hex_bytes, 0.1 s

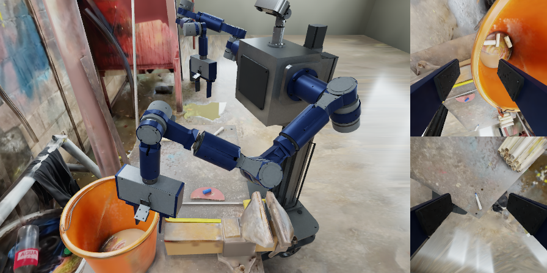R -10 520 1168, 0 100 0, -61 0 79, 85. L -149 565 414, -13 99 5, -95 -14 28, 59. Camera 820, 0 56 83, 100 0 0

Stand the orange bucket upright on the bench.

8008008008008008000028057FD8528008008005FF
